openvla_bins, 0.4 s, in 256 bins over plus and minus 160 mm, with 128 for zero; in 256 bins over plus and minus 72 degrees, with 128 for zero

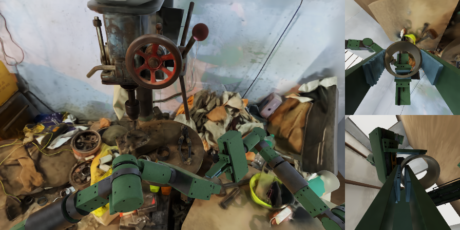R 116 181 558, -75 40 -53, 28 92 28, 6. L 107 209 554, 73 37 57, -60 -6 80, 54. Camera 918, 4 -77 -63

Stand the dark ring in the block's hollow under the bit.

128 127 129 128 128 128 95 127 127 128 128 128 128 42
